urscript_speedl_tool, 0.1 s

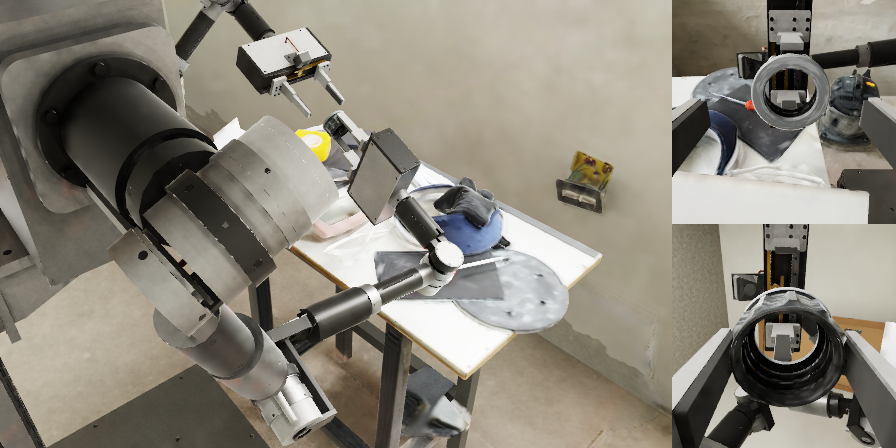R 7 548 959, -58 -37 73, -23 93 29, 44. L -25 523 1005, 59 37 -72, -77 -1 -63, 67. Camera 795, 0 62 78, 100 0 0

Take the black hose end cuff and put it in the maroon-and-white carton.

speedl(in_tool([0.008, -0.013, -0.010, 0.04, 0.04, -0.05]), a=5) # right
rq_move(255) # right
speedl(in_tool([-0.002, 0.000, 0.003, 0.03, 0.03, -0.01]), a=5) # left
rq_move(52) # left
